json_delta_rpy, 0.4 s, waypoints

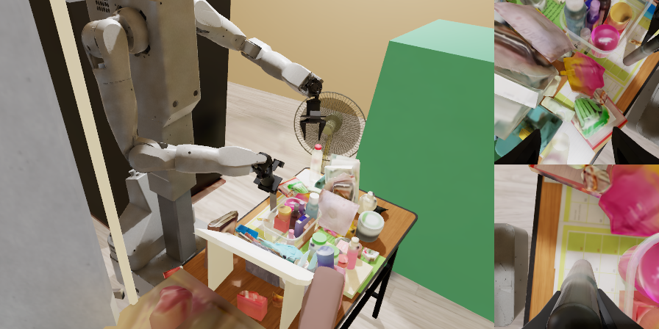R 488 98 117, -1 42 -91, 100 1 0, 28. L 545 315 291, 28 -47 -84, -86 -51 0, 57. Base. Camera 1167 -1053 1165, -47 68 -57, 82 57 0

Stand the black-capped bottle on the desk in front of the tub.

{"right": {"position": {"x": -2.8, "y": 0.5, "z": 2.0}, "rotation": {"roll": -0.3, "pitch": -0.2, "yaw": -0.1}, "grip": 0.23}, "left": {"position": {"x": 0.1, "y": 1.0, "z": -1.0}, "rotation": {"roll": 0.0, "pitch": 0.2, "yaw": 0.2}, "grip": 0.64}}
